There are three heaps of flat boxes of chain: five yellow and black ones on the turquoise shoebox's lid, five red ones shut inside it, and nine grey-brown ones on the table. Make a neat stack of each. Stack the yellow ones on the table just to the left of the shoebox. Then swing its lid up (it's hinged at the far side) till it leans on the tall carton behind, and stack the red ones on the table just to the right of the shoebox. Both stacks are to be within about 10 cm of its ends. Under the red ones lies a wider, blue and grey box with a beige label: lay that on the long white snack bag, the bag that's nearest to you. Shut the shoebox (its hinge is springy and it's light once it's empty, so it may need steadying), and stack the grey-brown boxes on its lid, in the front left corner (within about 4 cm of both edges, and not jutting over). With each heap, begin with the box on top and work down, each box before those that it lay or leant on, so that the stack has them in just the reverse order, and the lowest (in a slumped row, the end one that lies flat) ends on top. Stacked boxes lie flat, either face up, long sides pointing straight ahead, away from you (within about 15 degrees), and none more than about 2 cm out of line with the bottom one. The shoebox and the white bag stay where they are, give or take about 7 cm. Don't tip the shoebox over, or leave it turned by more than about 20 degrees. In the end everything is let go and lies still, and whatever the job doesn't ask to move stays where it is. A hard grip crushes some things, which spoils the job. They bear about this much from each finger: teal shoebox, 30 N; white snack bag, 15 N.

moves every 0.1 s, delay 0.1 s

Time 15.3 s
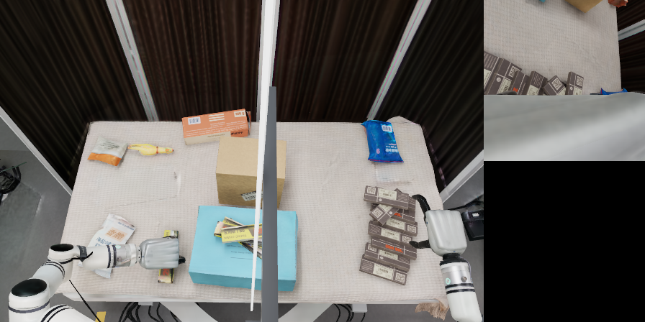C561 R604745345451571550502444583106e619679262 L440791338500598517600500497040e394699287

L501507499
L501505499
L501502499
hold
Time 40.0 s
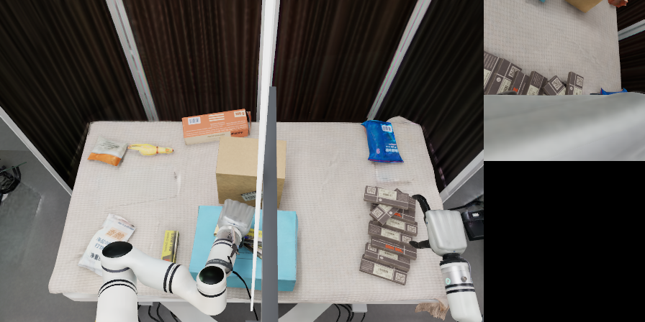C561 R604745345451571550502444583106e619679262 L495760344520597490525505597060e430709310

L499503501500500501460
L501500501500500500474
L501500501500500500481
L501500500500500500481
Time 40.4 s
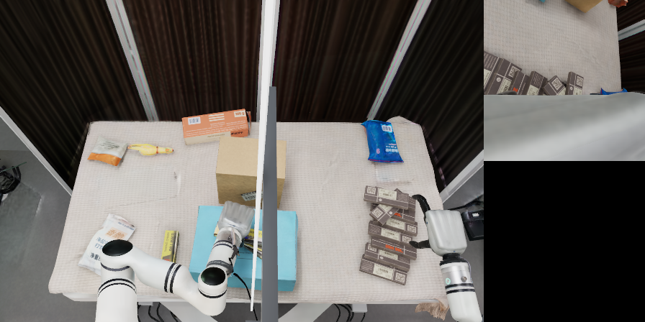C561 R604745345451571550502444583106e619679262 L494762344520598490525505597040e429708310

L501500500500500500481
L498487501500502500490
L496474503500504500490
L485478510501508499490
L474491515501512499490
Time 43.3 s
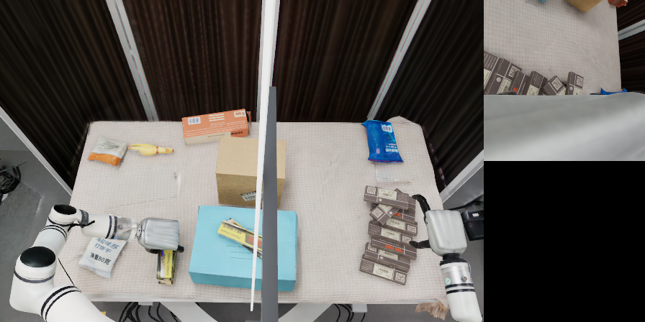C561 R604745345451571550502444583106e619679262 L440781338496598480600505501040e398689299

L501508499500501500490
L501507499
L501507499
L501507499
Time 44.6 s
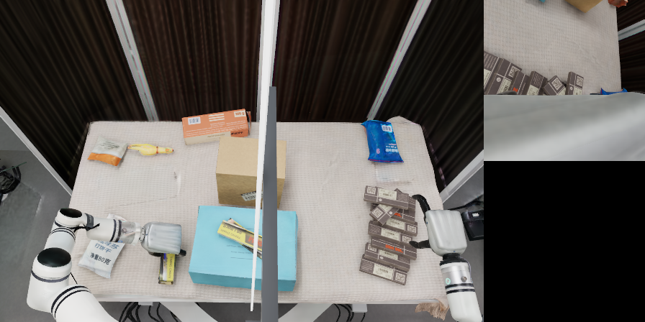C561 R604745345451571550502444583106e619679262 L440787338495598480600505500040e402695301

L501500500500500500515
L500501500500500500506
L498501501
hold
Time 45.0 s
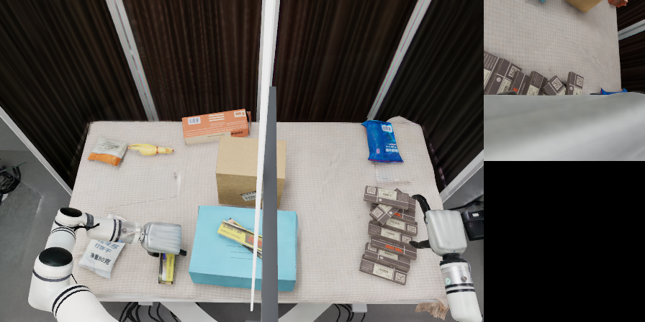C561 R604745345451571550502444583106e619679262 L440787338495598480600505500051e402695301

hold
L500483500500499500512
L500467499500497500512
L497457504502490500508
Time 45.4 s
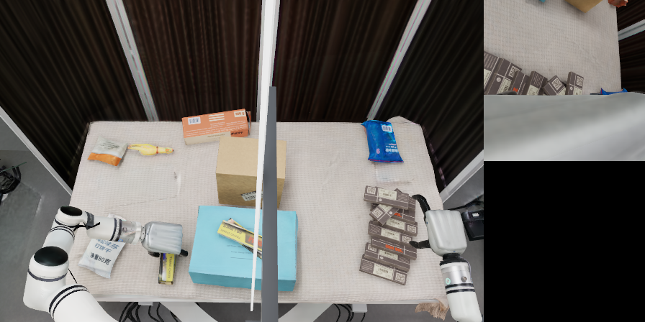C561 R604745345451571550502444583106e619679262 L441783337496598479600504500057e400691300

L497455505503483501505
L501457510503481501500
L505460515503481502500
L511469519503483501500
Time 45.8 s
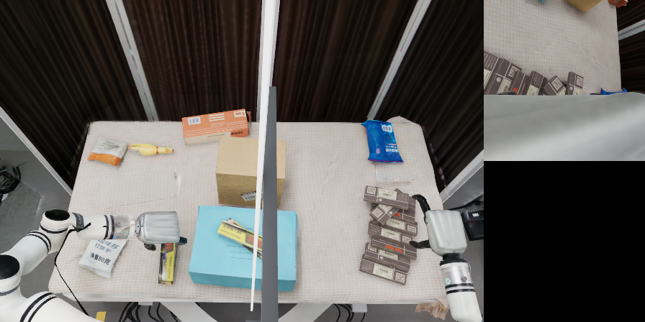C561 R604745345451571550502444583106e619679262 L444763340501598481597504524059e389672290

L514476521502485501500
L517484523502486501500
L520486525502487501500
L521491525502486500500
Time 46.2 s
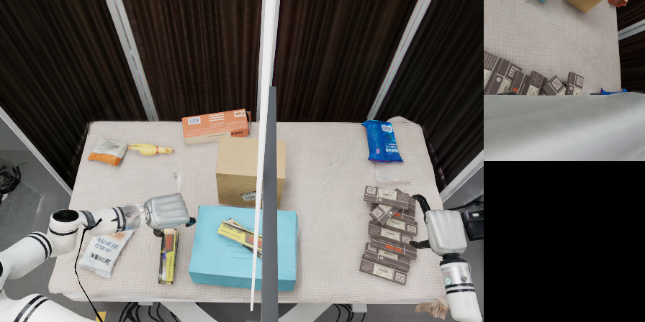C561 R604745345451571550502444583106e619679262 L451756348503599484590504543059e389665289

L522493526502486501500
L524497524501486500500
L525498525502487500500
L527499520502486500500
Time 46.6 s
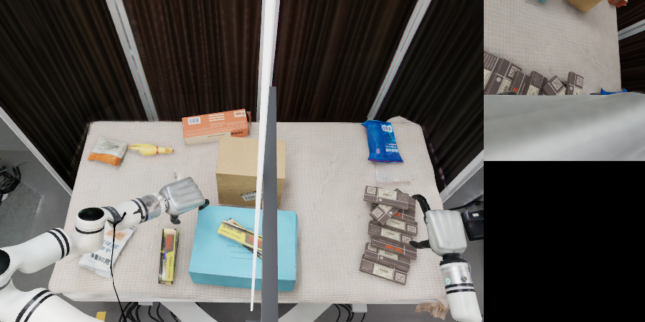C561 R604745345451571550502444583106e619679262 L461754358506599487580503559059e391668293

L530499516502486500500
L533499505501487500500
L532500498501488500500
L531500489502489500500
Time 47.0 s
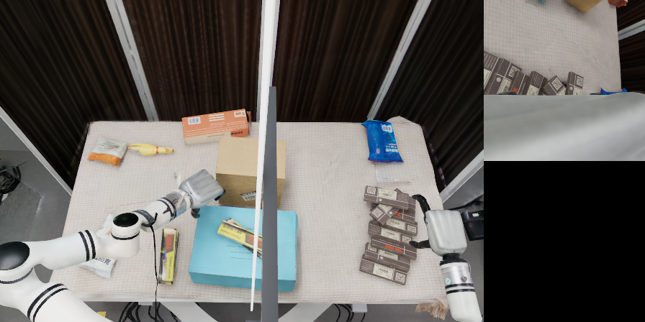C561 R604745345451571550502444583106e619679262 L472754360507599490570502572059e395676299

L527500484502488501500
L527499480501488500500
L526499481502488500500e534541516
L516500489501493500500e523528509
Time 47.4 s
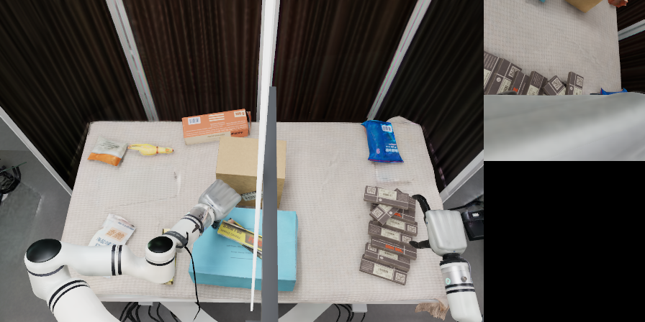C561 R604745345451571550502444583106e619679262 L484754353508599494555500583060e405692305

L514501489500494500500
L512501490501493501500
L517501487501494500500
L510501492501495500500
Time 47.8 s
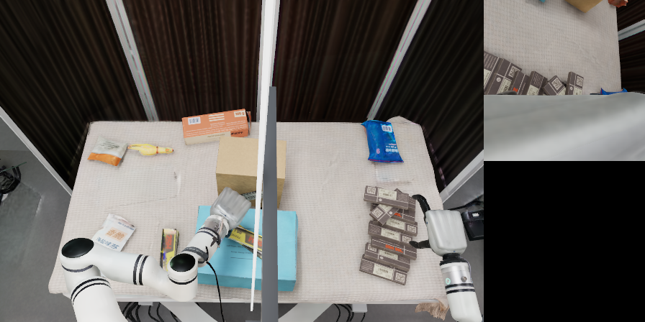C561 R604745345451571550502444583106e619679262 L490754348509600495548500588060e416701308

L508502494500496500500
L508503494500497500500
L507503495500497500500
L505503496501497500500
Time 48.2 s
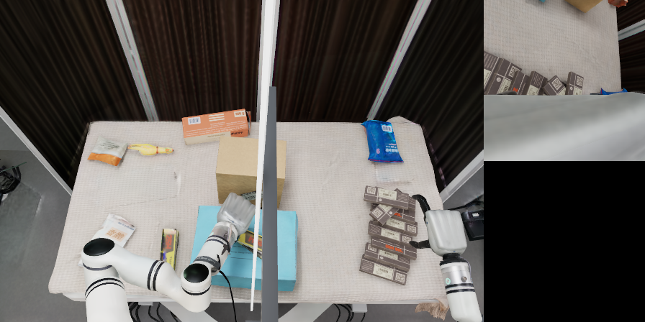C561 R604745345451571550502444583106e619679262 L493755345509599496545500589060e423705310

L505503496501497501500
L505503496500497501500
L505502496500497500500
L503501498
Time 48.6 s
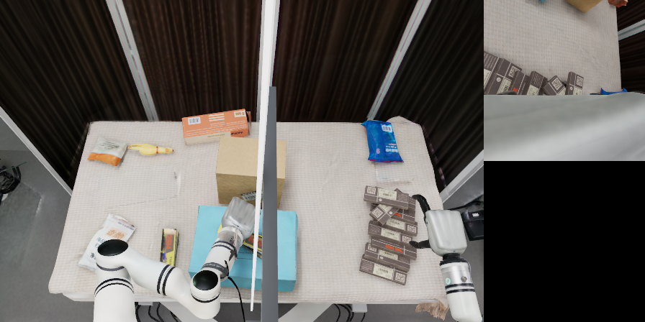C561 R604745345451571550502444583106e619679262 L495755344509600497541499591060e428708310

Le504495505
Le502494505
L498501502
L498501501
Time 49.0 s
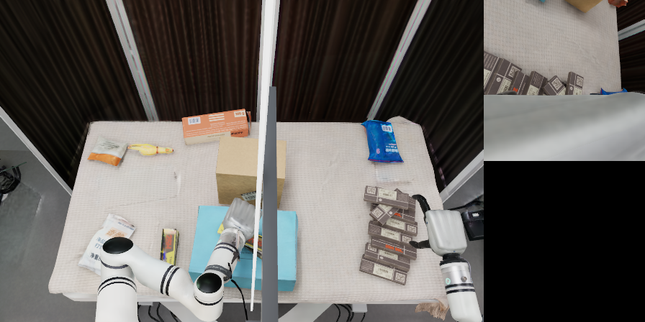C561 R604745345451571550502444583106e619679262 L496755343510599497540499592060e430707311

L498501501
hold
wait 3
L500509500
L500518500
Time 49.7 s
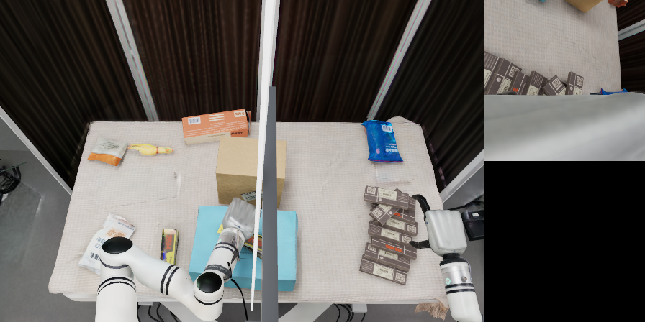C561 R604745345451571550502444583106e619679262 L496757344509600497540499592060e429708310

L500522499
L501520499
L501512500500500500460e501498502
L501503500500500500460e502495504
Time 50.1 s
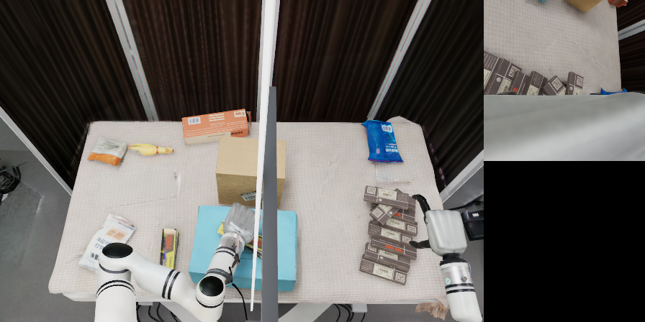C561 R604745345451571550502444583106e619679262 L496765343510599496539499592045e429710309

L500499501501501501475
L500499501501500500487
L501499501501500500487
L501499501500500500487
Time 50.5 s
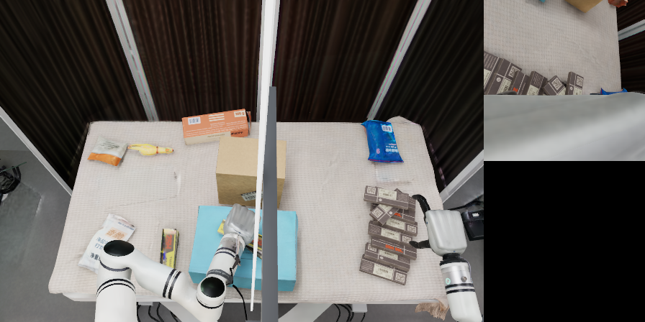C561 R604745345451571550502444583106e619679262 L496765343509600497540499592033e429708310

L498486501500502500490
L496473501499504501490
L484479505498509502490
L473492508496512503490
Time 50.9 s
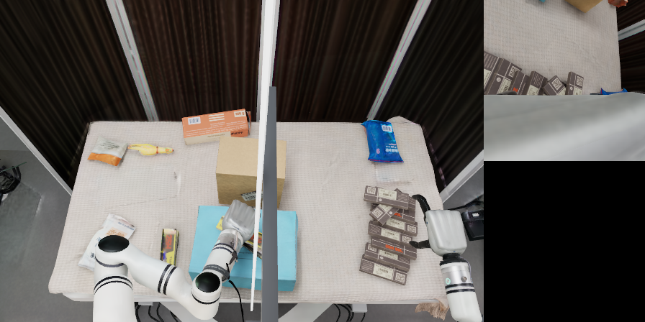C561 R604745345451571550502444583106e619679262 L494758344507600495547501588033e422701311

L464499509495513504490
L467498508495514503490
L467499507495514503490
L466500508495513503490
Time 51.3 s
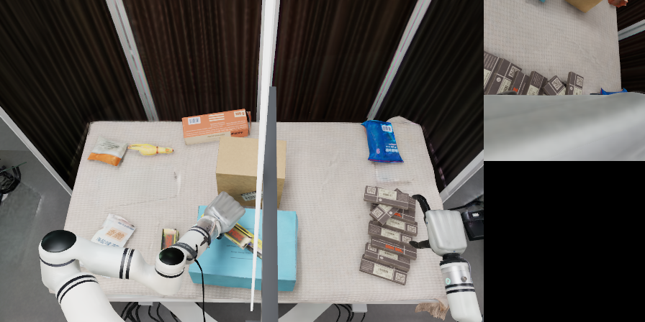C561 R604745345451571550502444583106e619679262 L482758347500599489561509579033e406687307

L466499505495513502490
L465500501495514502490
L466500496497515500490
L467500492500516497490
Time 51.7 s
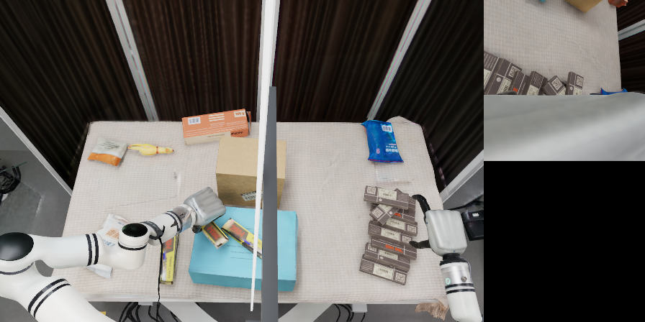C561 R604745345451571550502444583106e619679262 L466757349493598484577515562032e395668298

L468501487501516496490
L467502485501516496490
L469504484501517496490
L469507484501517497490
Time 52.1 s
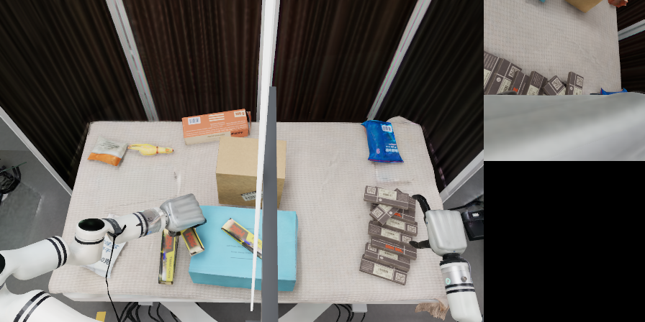C561 R604745345451571550502444583106e619679262 L455758345495599487589511545032e389663289

L473512484500517496490
L475516484500517496490
L481523486500517496490
L487527489500517495490
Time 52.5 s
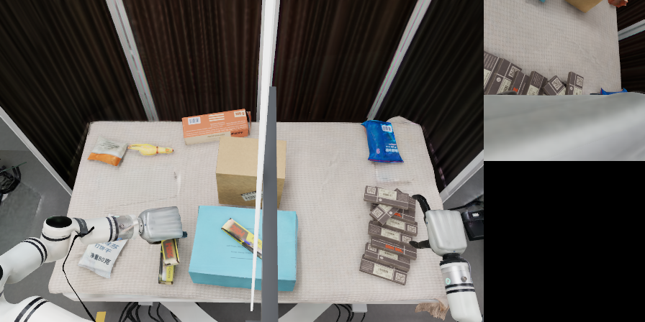C561 R604745345451571550502444583106e619679262 L441765340496599490598506520032e389671288

L496529493501517495490
L502526495500515496490
L505521496500511497490
L505516497500507498490
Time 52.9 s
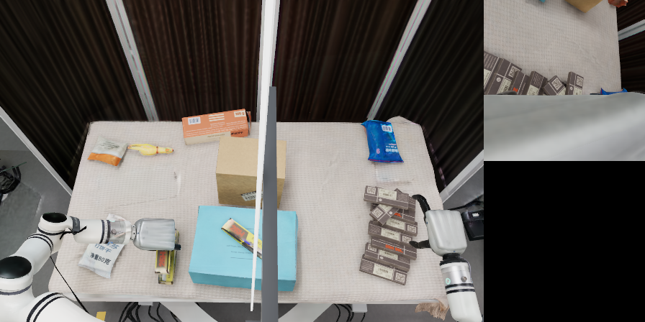C561 R604745345451571550502444583106e619679262 L439775339499600492600502501032e392684293

L504514497499504498490
L503511499
L502508499
L502506499
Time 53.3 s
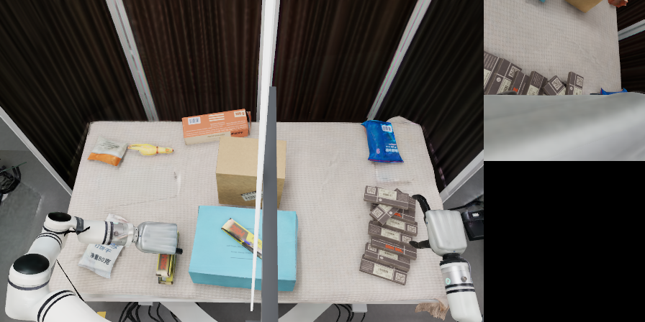C561 R604745345451571550502444583106e619679262 L440780338500600491600500498032e396690296

L501507499
L502507499
L502507499
L502506499
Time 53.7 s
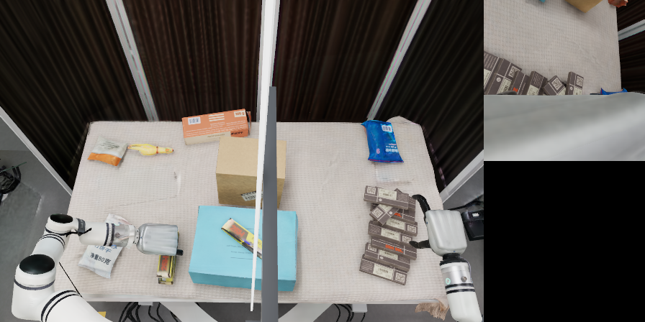C561 R604745345451571550502444583106e619679262 L440782338500600491600500498032e397692297

L501504499
L502501499
hold
hold
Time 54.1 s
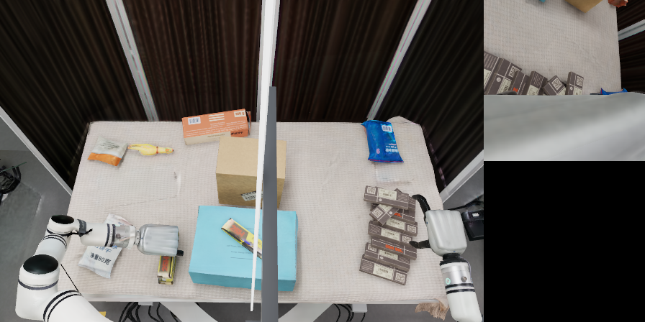C561 R604745345451571550502444583106e619679262 L440783338500600491600500497032e398693297

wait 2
L501500499500501500530
L500500500500501500530
L500500500500500500520
L499501500500500500507
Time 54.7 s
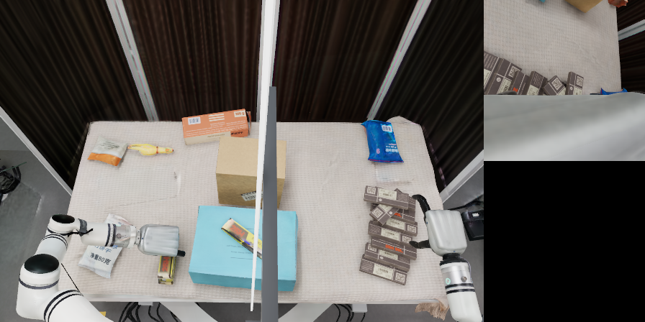C561 R604745345451571550502444583106e619679262 L441783338500600491600500497051e398694297

L499501500500500500505
hold
hold
L500482499501499500512
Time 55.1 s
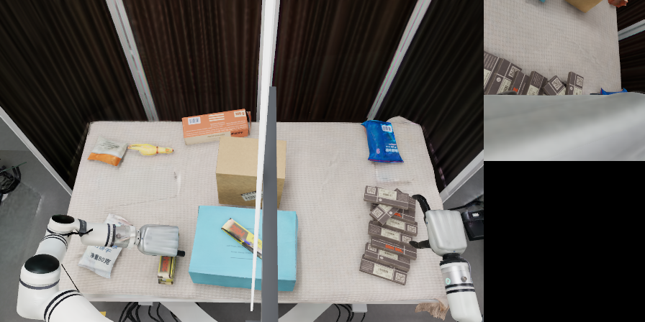C561 R604745345451571550502444583106e619679262 L440784338500600491600500497051e397692297

L500463499501497500512
L500452506502491501508
L503452509503486502505
L510462513503486502500
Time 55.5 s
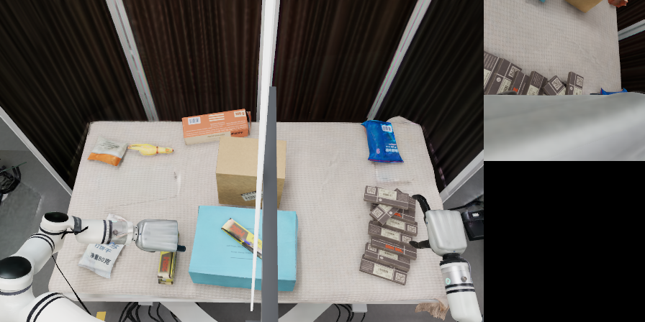C561 R604745345451571550502444583106e619679262 L443767338501600493600500506059e391679291

L515473517502488502500
L522482521502489501500
L526486522503489501500
L528491522503489501500
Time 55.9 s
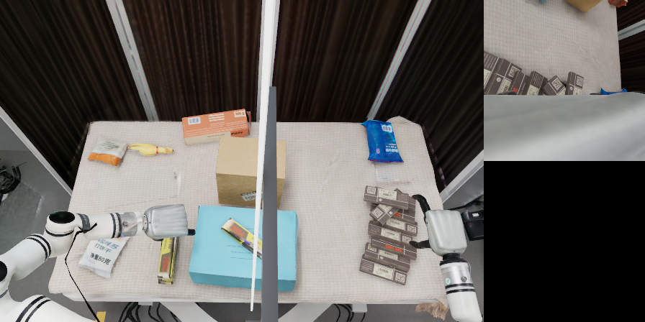C561 R604745345451571550502444583106e619679262 L451759345500600495598501522059e388670289

L528494523502489501500
L529497522502489501500
L532498520502490501500
L534499513502489500500
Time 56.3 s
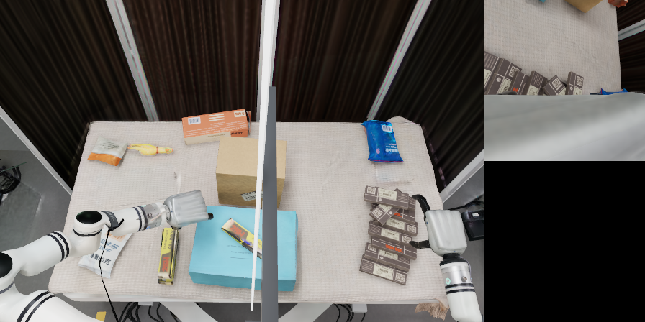C561 R604745345451571550502444583106e619679262 L463757353498600498593502536059e391671292

L535499509502488500500
L535500499502486501500
L534499493502485501500
L534499487503485501500
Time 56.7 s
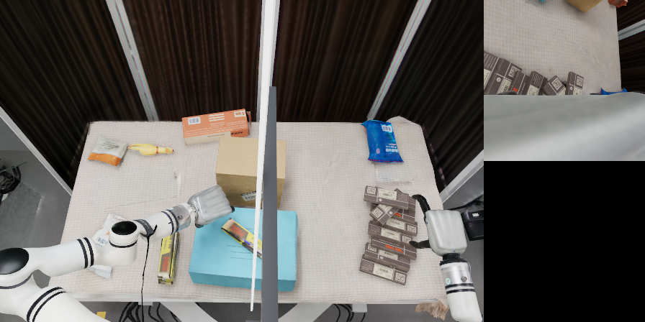C561 R604745345451571550502444583106e619679262 L478757352497600500585502552059e395682297

L531500487503484501500e526558509
L519500491501490500500e519539505
L516500492501492500500
L516500493502491501500
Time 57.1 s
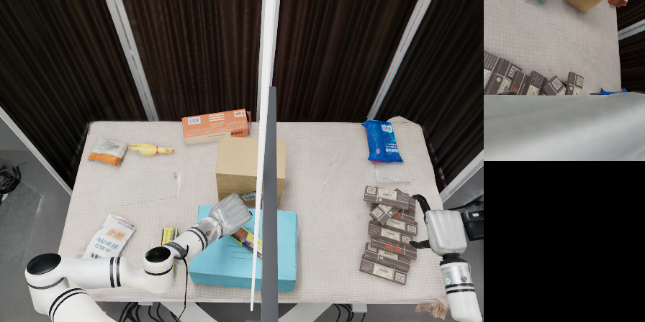C561 R604745345451571550502444583106e619679262 L486757349495600503575501566059e403698300

L522500488501492500500
L512501494500494500500
L510502495501495500500
L509503496501495501500
